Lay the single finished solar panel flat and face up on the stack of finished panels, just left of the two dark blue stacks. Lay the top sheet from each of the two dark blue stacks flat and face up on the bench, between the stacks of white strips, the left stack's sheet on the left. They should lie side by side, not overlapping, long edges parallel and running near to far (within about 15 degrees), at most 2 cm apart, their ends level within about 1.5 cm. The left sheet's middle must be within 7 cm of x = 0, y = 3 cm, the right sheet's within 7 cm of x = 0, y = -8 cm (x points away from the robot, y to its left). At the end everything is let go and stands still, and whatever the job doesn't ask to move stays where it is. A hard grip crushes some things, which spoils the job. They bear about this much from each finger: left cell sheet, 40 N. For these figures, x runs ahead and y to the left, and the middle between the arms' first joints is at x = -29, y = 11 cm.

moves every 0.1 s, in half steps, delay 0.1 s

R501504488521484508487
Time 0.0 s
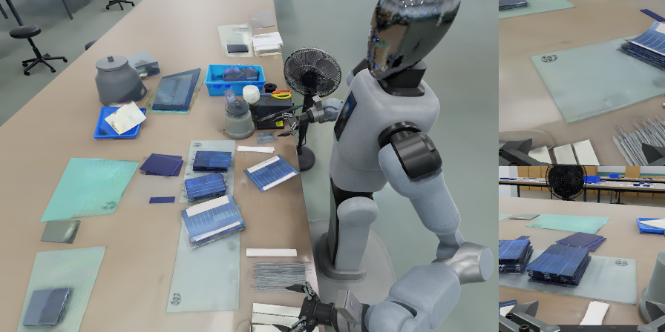C546 R527704515405526481480497598103e678662493 L519706319427560534543501590104e648681342

R504508474539468518487
R504516472544464519478e491488566
R504518474545464517485e488490567
R505522470545464517480
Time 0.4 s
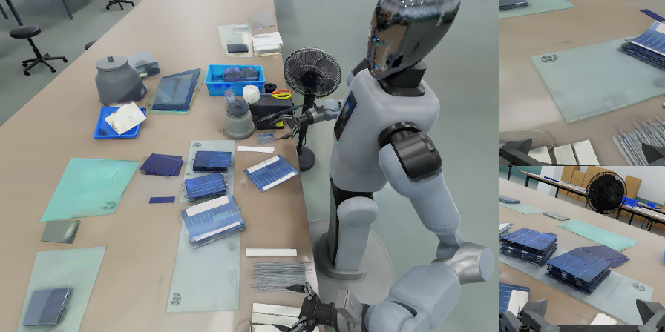C546 R528705509409522465459463583080e676662501 L519706319427560534543501590104e648681342

R503520470544464519486
R503520470544464519480
R503518470546464520486
R501520469544464519481
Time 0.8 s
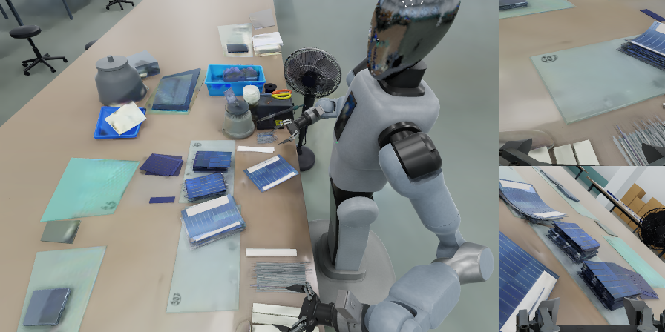C546 R529710502418524448448432551058e671662511 L519706319427560534543501590104e648681342

R500518471544464519488e479442615
R501520469546464520483e474394665
R515530455549458519488e464408637
R514532452545460517485
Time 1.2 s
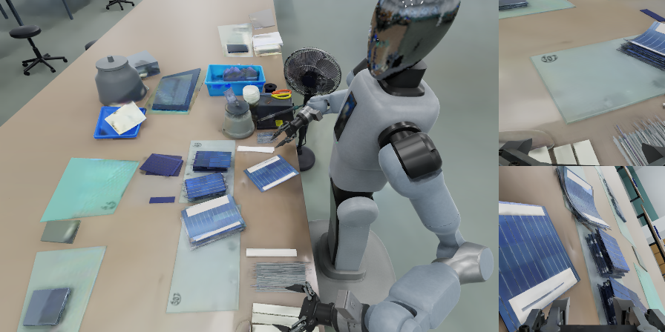C546 R529714496429533438452413509038e666655528 L519706319427560534543501590104e648681342

R509530457543462517490
R502526457542462519487e465490542
R502528457544462521491e461484547
R502514471524478511494
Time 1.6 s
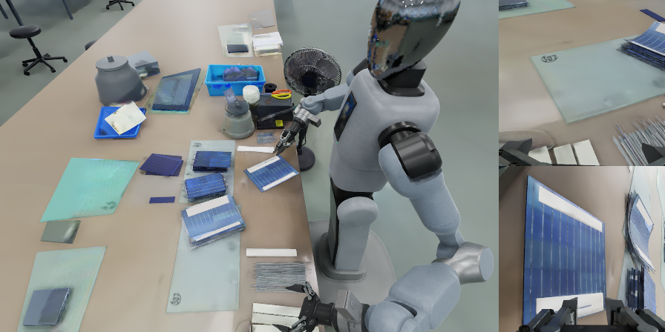C546 R530721488442547434467412467022e660651537 L519706319427560534543501590104e648681342

R500498485503494503500
R499498498
hold
hold
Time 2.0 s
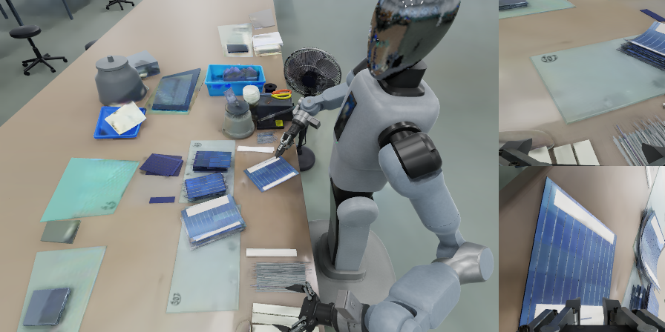C546 R530721486443547433469412465021e658650539 L519706319427560534543501590104e648681342

hold
R502508471
R504518443500504500500
R507514433e492490514
R507516435498502501500e480484525
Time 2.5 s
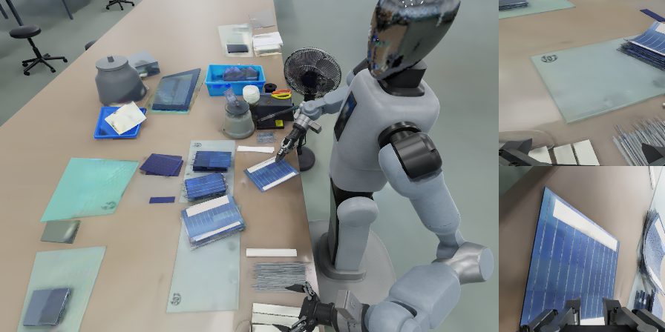C546 R530724478441547435468412465021e658652538 L519706319427560534543501590104e648681342

R512524433498502501500
R509520447
R501516475e485504510
R498522493e478500519
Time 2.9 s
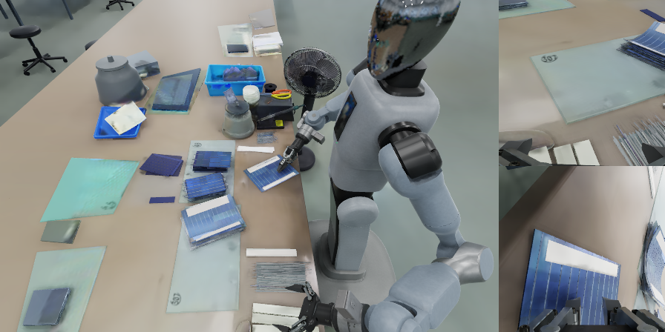C546 R531728469439545435469411467021e657652539 L519706319427560534543501590104e648681342

R524520497
R546514499
R560514501
R560514501
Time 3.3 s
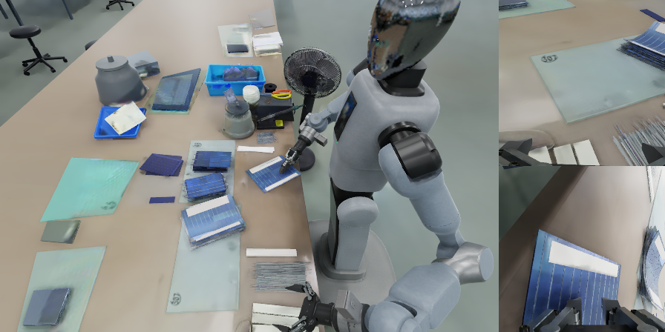C546 R537729468439544434470410468019e658648540 L519706319427560534543501590104e648681342

R560514501
R560512501
R560512501
R560512501
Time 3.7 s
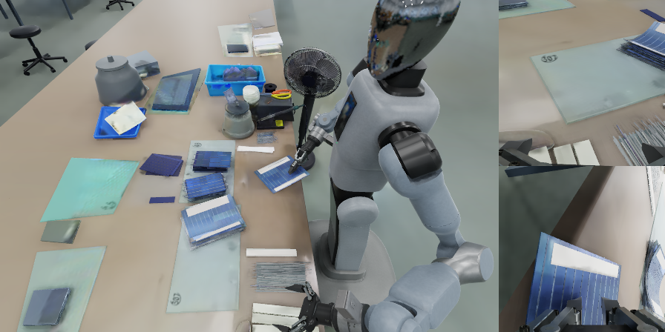C546 R548729467439544434470410468019e663640539 L519706319427560534543501590104e648681342

R552494515501500498500
R543474529498500499500
R541478545494500505500e508440509
R543492552494500507500e502454509
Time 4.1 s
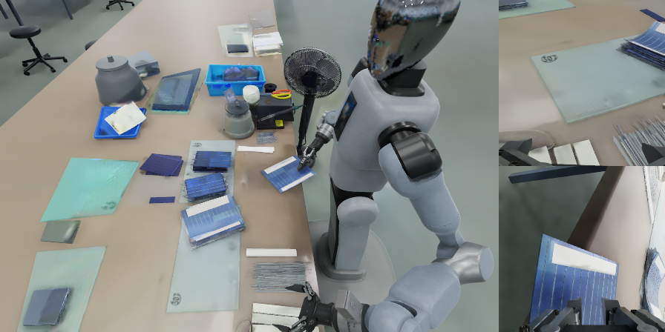C546 R556724471438541433472409470019e667631538 L519706319427560534543501590104e648681342

R546510557497500503500
R529506538
R524506532498500501505
R523500530497500503505
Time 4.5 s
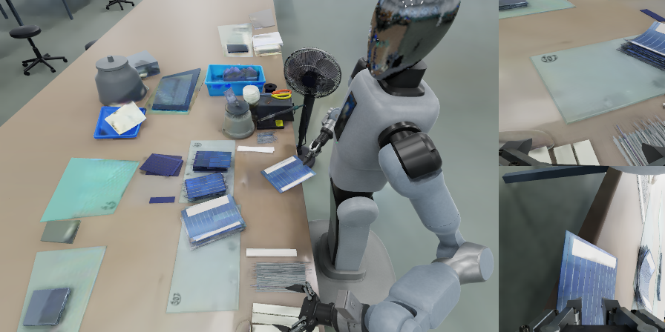C546 R563724480437537432475407473021e668625539 L519706319427560534543501590104e648681342

R524506532498500501500
R518502524
R515504519
R513502514499500502500
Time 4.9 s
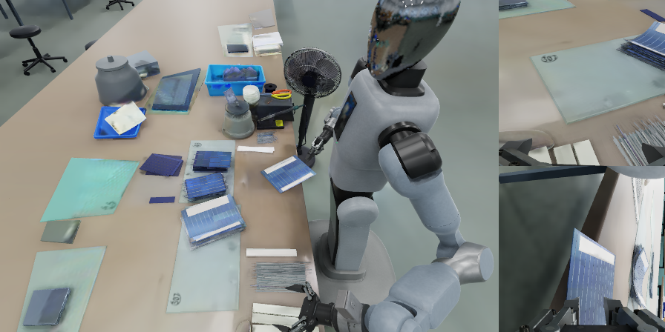C546 R567725485436535431476406474024e668624539 L519706319427560534543501590104e648681342

R511502514
R510504515498500499500
R511502514
R511502514499500502500
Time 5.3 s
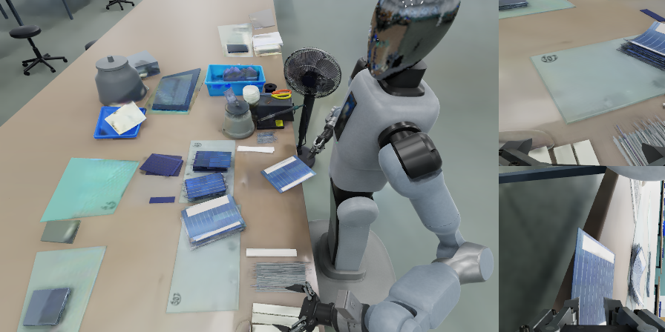C546 R568725487436534431477406476024e668623539 L519706319427560534543501590104e648681342

R506500508
R503502503
hold
hold
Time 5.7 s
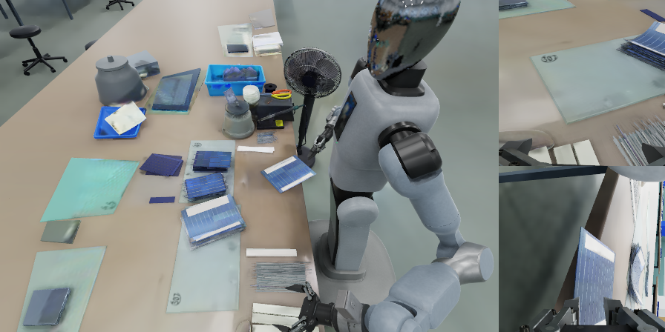C546 R569725488436533431478406476024e667626540 L519706319427560534543501590104e648681342

R496516493490498507500
R491532483480498517500
R484540485480498517500
R482538484483498516500
R480524484491500510500
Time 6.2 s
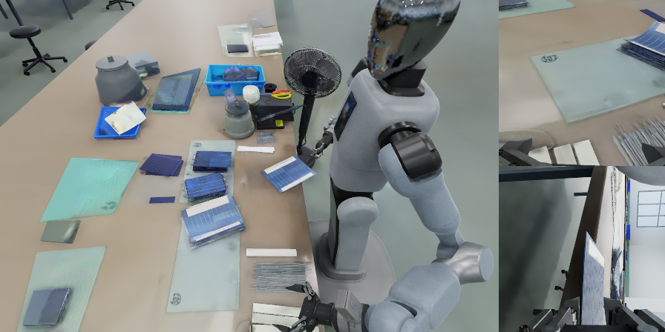C546 R567730483435514426491401490024e664638539 L519706319427560534543501590104e648681342

R478512481
R478502477
R476496474
R484496485498500499477
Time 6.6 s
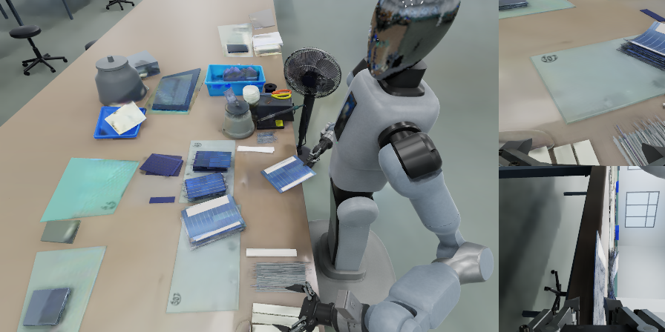C546 R563732479434513426491401490024e662645538 L519706319427560534543501590104e648681342

R493496494498500499477
R498498499500500500487
R502506501
R502506501
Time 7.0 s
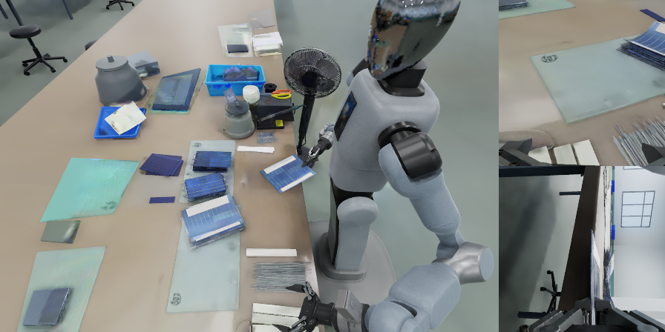C546 R561731478434512426492401492005e662645538 L519706319427560534543501590104e648681342

R502506501
R495484503
R487460502
R481444501
R480440498
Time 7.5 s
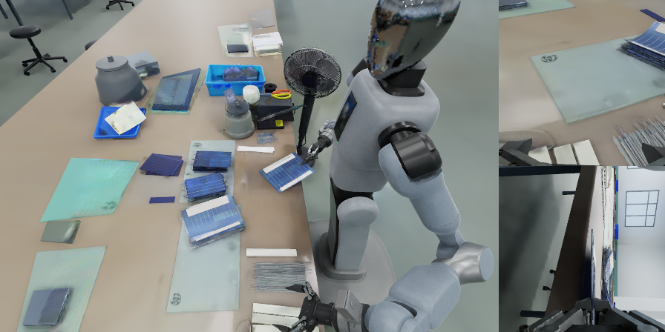C546 R559725479434513426491401490002e663642539 L519706319427560534543501590104e648681342

R488462499
R495480496
R499492498
R499492498
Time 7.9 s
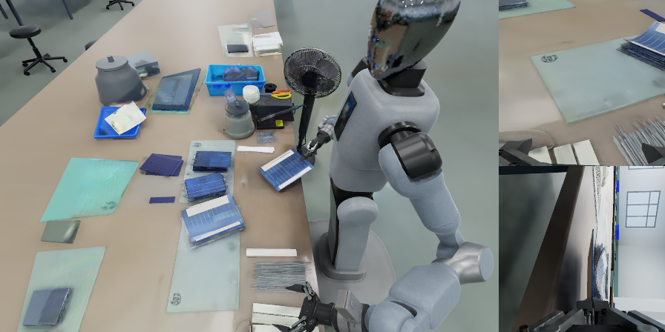C546 R558721479434514426491401490002e663638540 L519706319427560534543501590104e648681342

R498492499
R498496499
hold
hold
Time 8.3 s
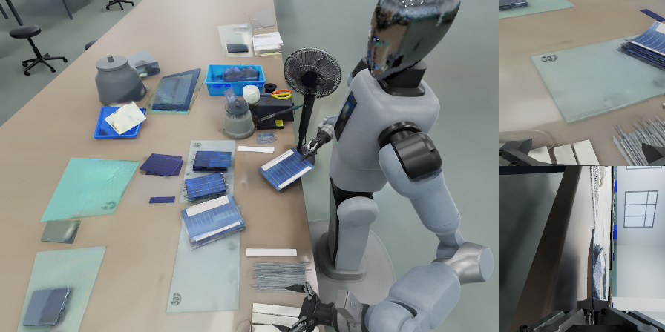C546 R558721479434513426491401491002e663639540 L519706319427560534543501590104e648681342

R471492492
R442484483499502502499
R430478477
R457486483
R458486481498502501499
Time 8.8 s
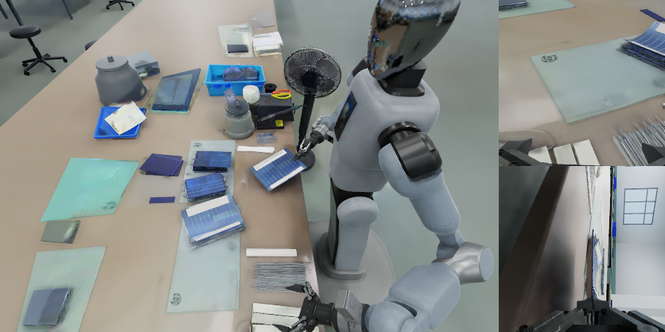C546 R547717476433512427492401491002e661644540 L519706319427560534543501590104e648681342

R446490478
R433480474497502503499e471534508
R457486483e476518512
R461490478499502502499
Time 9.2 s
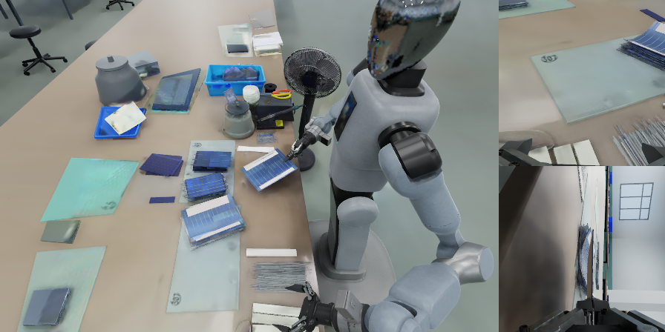C546 R536715472432510428493401493002e657649540 L519706319427560534543501590104e648681342

R448492470
R436482462499502504499
R457488475
R460490472
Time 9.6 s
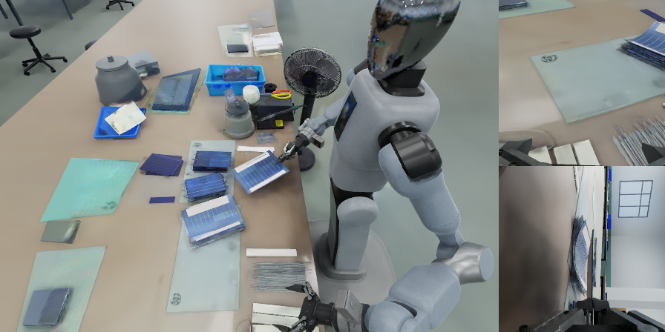C546 R526713466431510428493400493002e653657539 L519706319427560534543501590104e648681342

R451494463500504500499
R442486456
R465490471e477530493
R463492468498502501499
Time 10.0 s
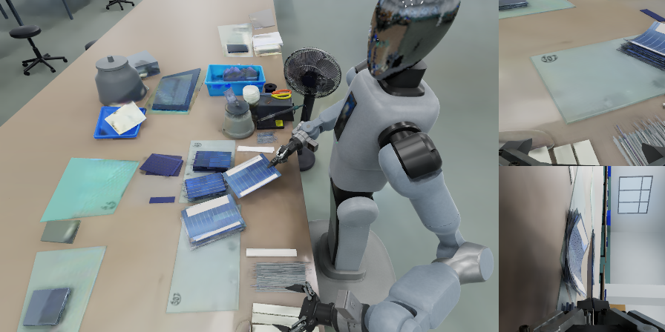C546 R517712460429510430493400493002e649665536 L519706319427560534543501590104e648681342

R457498454
R449492445498502501499
R466492467
R471496462
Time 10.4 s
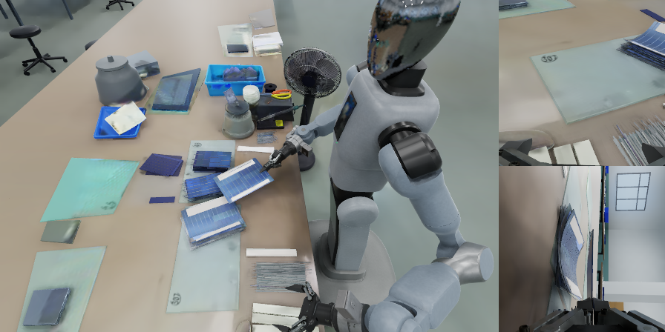C546 R509711451429509430493400494002e643673532 L519706319427560534543501590104e648681342

R465502450499502502499
R458498438
R471502462
R473500463500502500499
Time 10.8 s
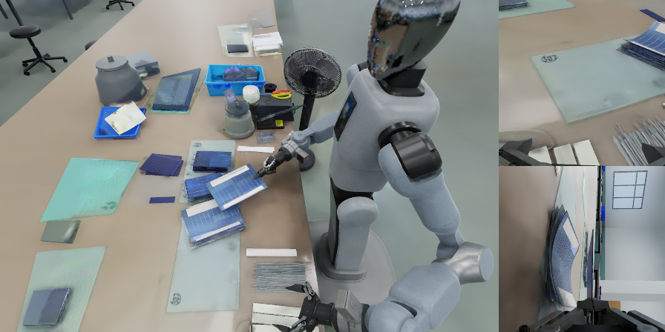C546 R502710441428507431494400495002e638681526 L519706319427560534543501590104e648681342

R467506449
R463500433499502502499
R476500462
R476502460
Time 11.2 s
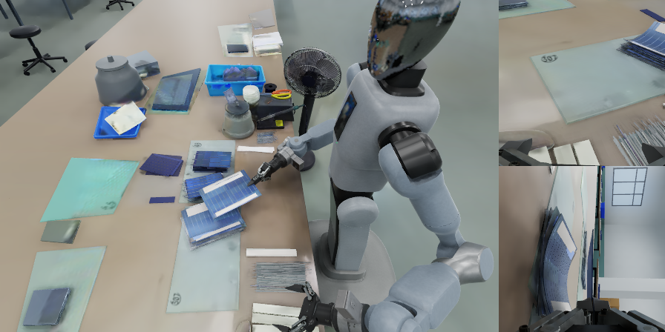C546 R497710431427507432495400495002e633688519 L519706319427560534543501590104e648681342

R467506449501502498499
R461500434
R476502462500502500499
R477512466
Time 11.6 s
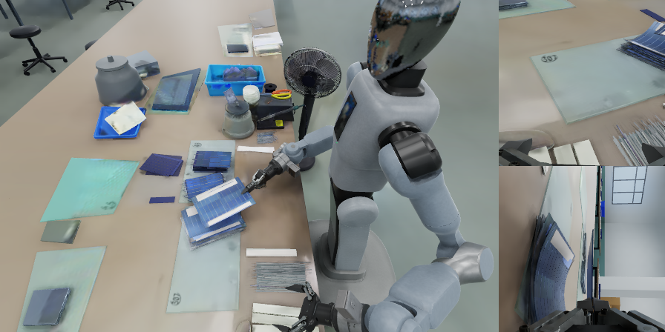C546 R490711422426507433494400495002e627693511 L519706319427560534543501590104e648681342

R474524461
R473520457
R481516473500502500499
R486520483
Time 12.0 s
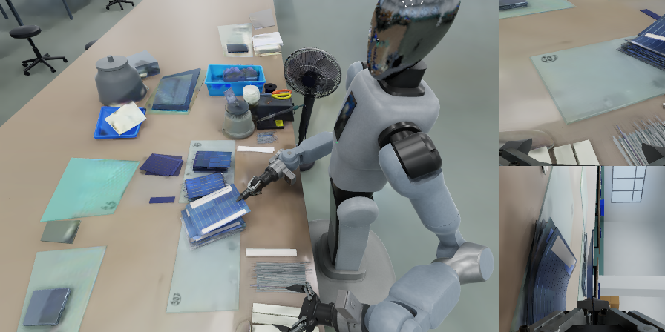C546 R486714415426507433494400495002e622696507 L519706319427560534543501590104e648681342

R489524486e479504502
R489522488e477502508
R493518490
R494516492
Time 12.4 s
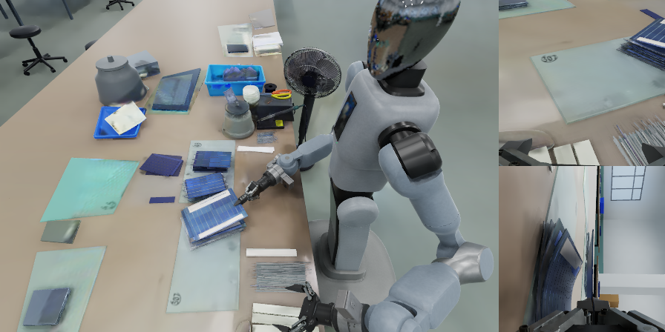C546 R484718413426507434494400495002e619697506 L519706319427560534543501590104e648681342

R494516492
R495510494
R497508497502500499520e488498513
R499510498503500497520e487496517
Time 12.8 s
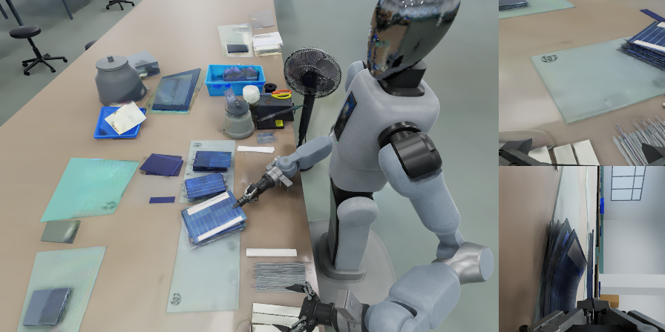C546 R483719412425508434494400495005e618698506 L519706319427560534543501590104e648681342

R501510498503500497537
R501510498503500497526
R501506498503500497515
hold
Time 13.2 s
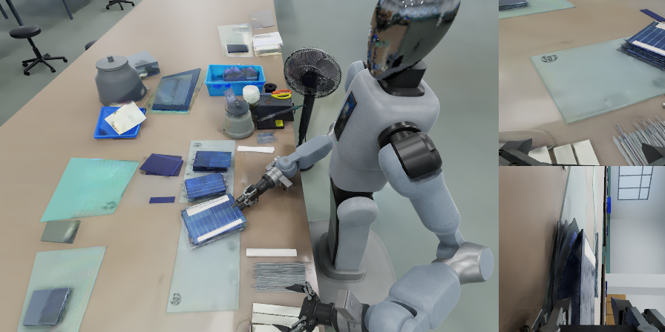C546 R483721412426511434492401493041e617697507 L519706319427560534543501590104e648681342

hold
hold
hold
R518502516
R538500534
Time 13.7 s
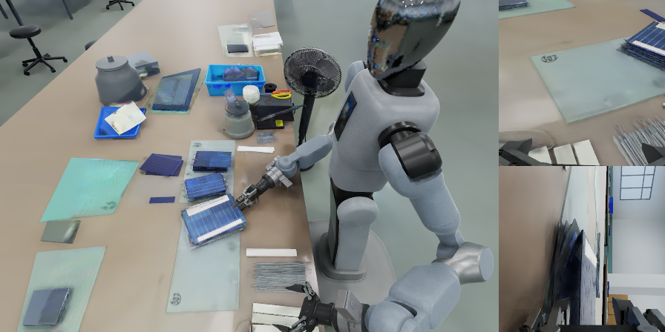C546 R484721412426511434492401493041e618696508 L519706319427560534543501590104e648681342

R541482539507504492493
R532456532513508483493
R489442522512508487488
R452454521509504490491
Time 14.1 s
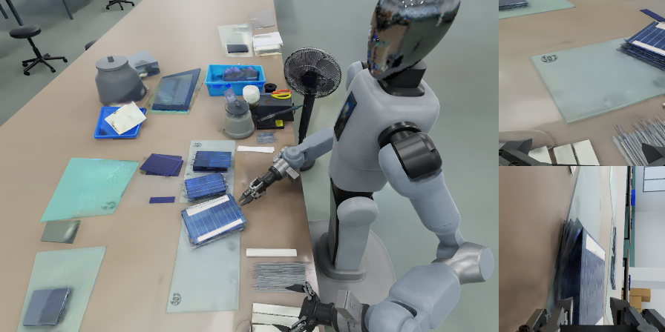C546 R489717419425524438481403485033e622694513 L519706319427560534543501590104e648681342

R437468523509504492494
R434476520506504495495
R430486517504502495500
R427496522506502495500
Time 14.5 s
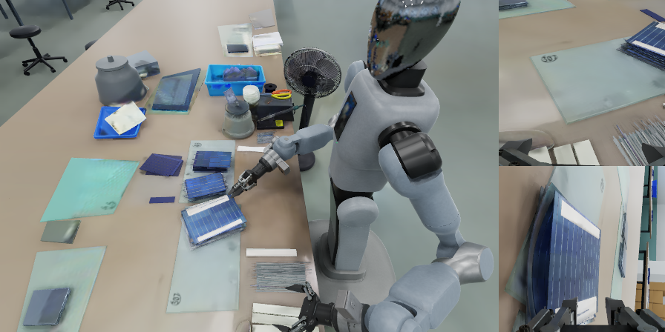C546 R476713423426531441475405481025e613696512 L519706319427560534543501590104e648681342

R451498517
R452500513503502497500
R441504516504502493500
R425496522504502495500
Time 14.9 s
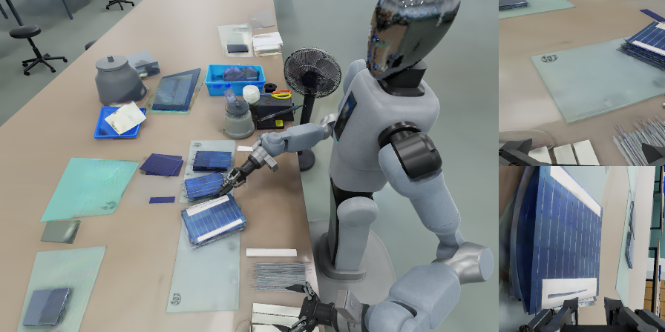C546 R465713427426535443472406479025e602697510 L519706319427560534543501590104e648681342

R452500515
R452504515503502497500
R441510516
R425502522503502497500
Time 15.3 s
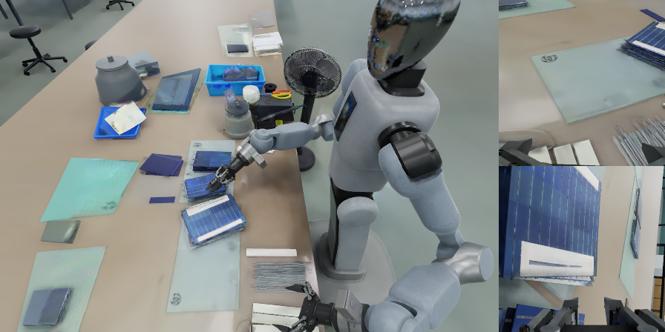C546 R454713430427538444470407477025e592697509 L519706319427560534543501590104e648681342

R451506517
R452504513501502496500e455486505
R441512516e444482506
R431508523505502497500
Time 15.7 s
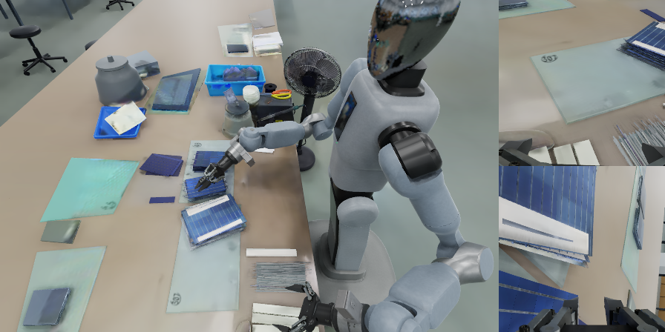C546 R442713433427540445467408477025e582695508 L519706319427560534543501590104e648681342

R455510518
R464506508
R464510508501500498500
R466506509
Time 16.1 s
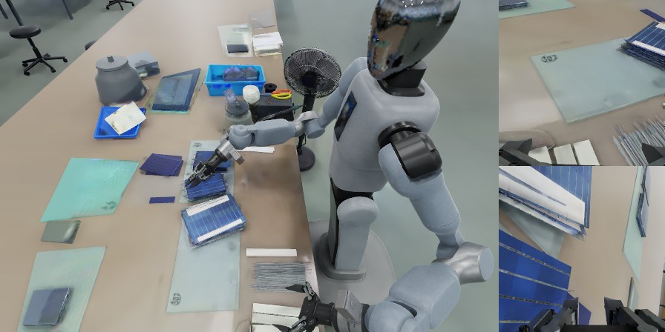C546 R433715436427542446466409475025e573692508 L519706319427560534543501590104e648681342

R473506507501502498500e473486507
R478506504e476484510
R481504507
R486504506
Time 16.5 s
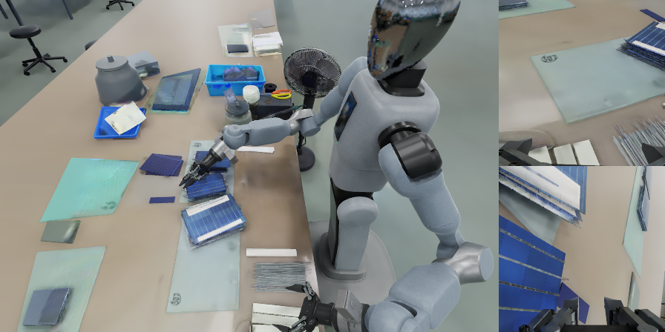C546 R428715437427543447465410475025e568689508 L519706319427560534543501590104e648681342

R486504504501500498500
R487504502
R485504502
R492504500e487490509
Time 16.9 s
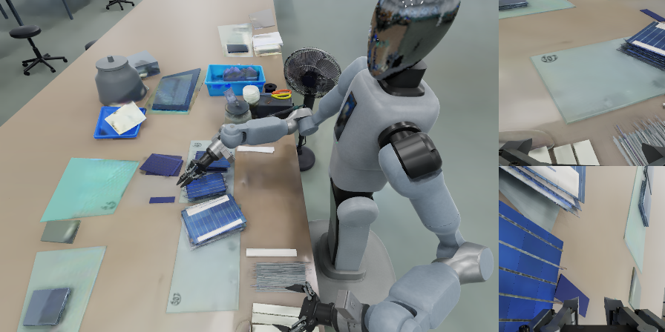C546 R426716438427544447464410475025e566688508 L519706319427560534543501590104e648681342

R496502499e491492510
hold
hold
hold
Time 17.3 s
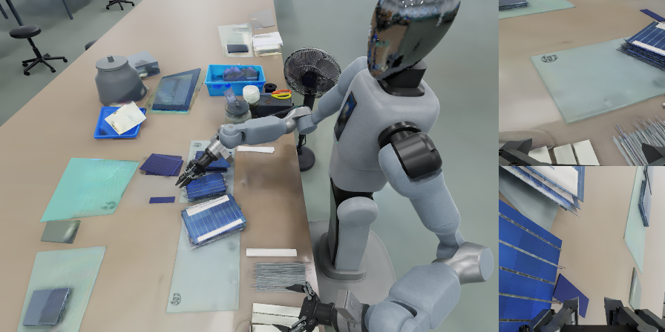C546 R425716438427544447464410475025e565687509 L519706319427560534543501590104e648681342

hold
R500510494502502499500
R500518485
R503520482
R505520491
R512514501
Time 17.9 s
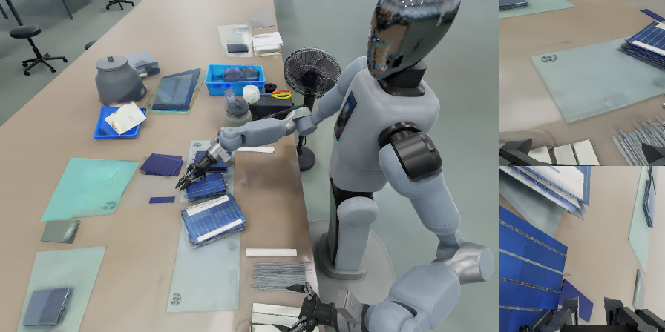C546 R425719436427544448464410474025e565688508 L519706319427560534543501590104e648681342

R520508504
R520500504e515498521
R512500503e507496519
R510500501
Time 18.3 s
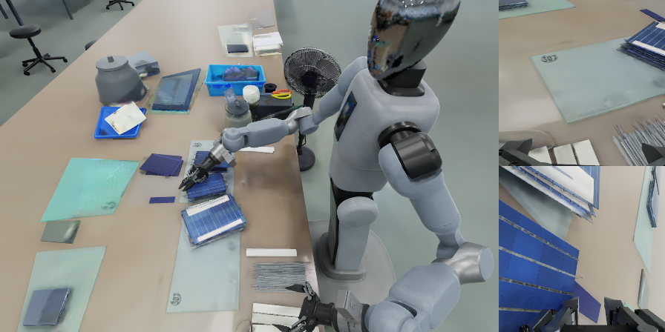C546 R428720437427545448463411474025e567688510 L519706319427560534543501590104e648681342

R513500500
R516500503
R518500503
R512500503
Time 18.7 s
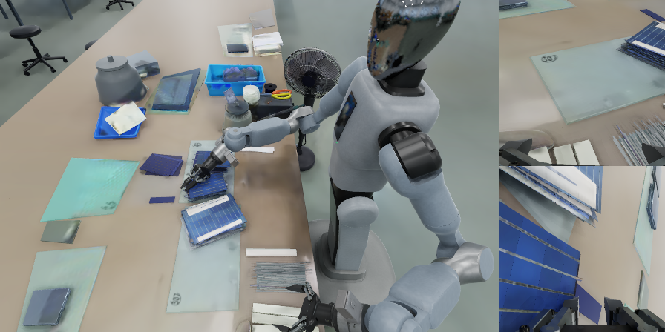C546 R431720437427545448464410474025e569688512 L519706319427560534543501590104e648681342

R506500502
hold
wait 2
R504498501
R508496502
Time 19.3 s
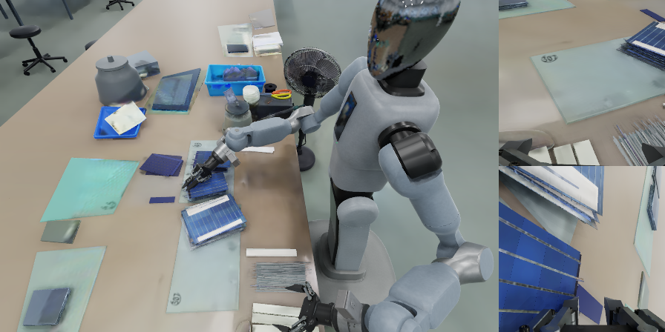C546 R432720437427545448464411474025e570689512 L519706319427560534543501590104e648681342

R513496504
R517498505
R528480510
R539462516500496500500
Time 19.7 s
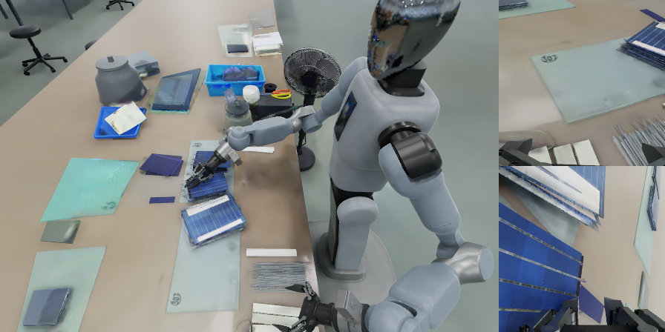C546 R436719439428545448463411474025e574688515 L519706319427560534543501590104e648681342

R550468523499492502500
R560490528499490502500
R564506529500490500500
R562502529500490500500
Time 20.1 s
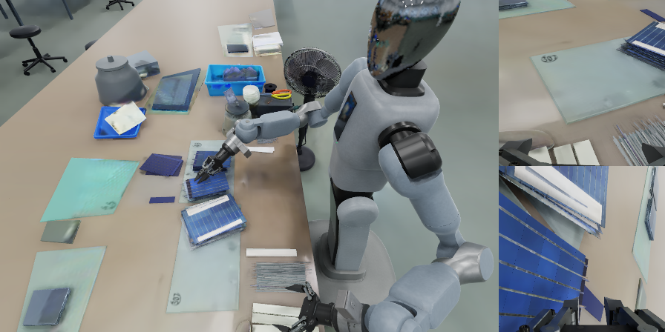C546 R447716444431545444465411472025e582687524 L519706319427560534543501590104e648681342

R562498529499490502500
R562502531499490502500
R564504529500488500500
R564502529500488500500
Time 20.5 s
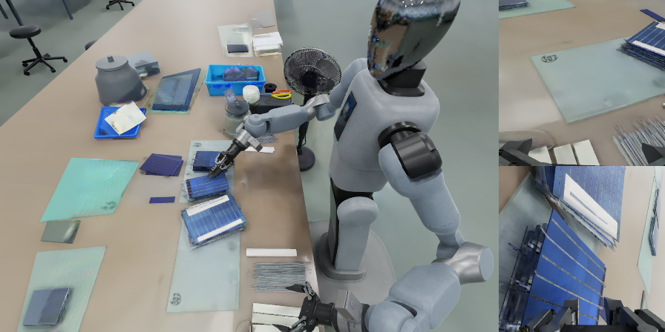C546 R460716451435544438468410470025e592683533 L519706319427560534543501590104e648681342

R556502529500492500500
R537502517
R530500511500494500500
R532498512499494502500
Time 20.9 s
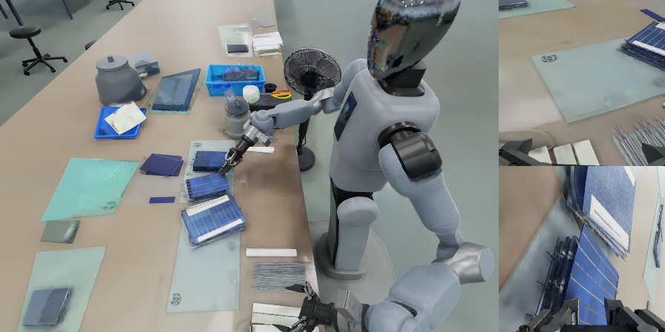C546 R469716455439544435469410468025e599679539 L519706319427560534543501590104e648681342

R528502517500496500500
R524502509
R518498509500496500500
R517500507
